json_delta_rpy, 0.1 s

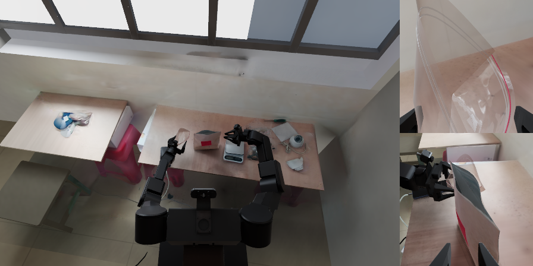R 557 -142 249, 28 90 -34, 95 -30 -1, 22. L 626 152 91, 90 -43 -5, -44 -88 -17, 78. Camera -158 6 1367, 55 1 -84, 1 -100 -1

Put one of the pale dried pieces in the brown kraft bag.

{"right": {"grip": 0.23}, "left": {"position": {"x": 0.3, "y": -0.1, "z": -3.5}, "rotation": {"roll": -0.6, "pitch": 0.0, "yaw": 0.4}, "grip": 0.42}}
